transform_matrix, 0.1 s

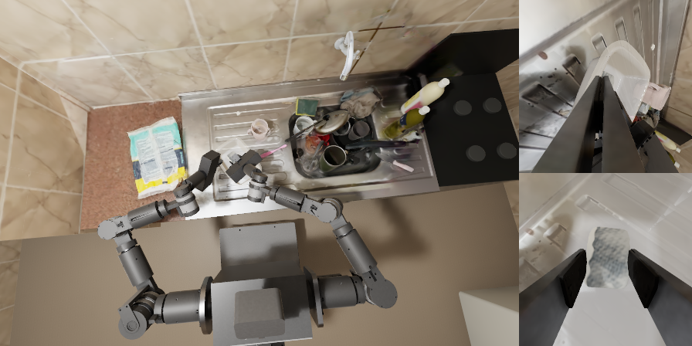R 552 73 27, 46 36 -81, 62 -79 1, 41. L 538 143 81, 52 -33 -79, 67 -41 62, 0. Camera 263 -20 1090, 20 -2 -98, -9 -100 0
right matrix: 0.635 0.619 0.462 0.552 0.505 -0.785 0.358 0.073 0.584 0.007 -0.811 0.027; gripper: 0.041
left matrix: 0.523 0.672 0.524 0.538 0.852 -0.410 -0.325 0.143 -0.004 0.616 -0.787 0.081; gripper: 0.000

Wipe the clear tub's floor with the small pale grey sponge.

right matrix: 0.662 0.593 0.459 0.536 0.493 -0.805 0.329 0.064 0.565 0.009 -0.825 0.028; gripper: 0.031
left matrix: 0.520 0.681 0.516 0.537 0.854 -0.410 -0.319 0.144 -0.005 0.607 -0.795 0.079
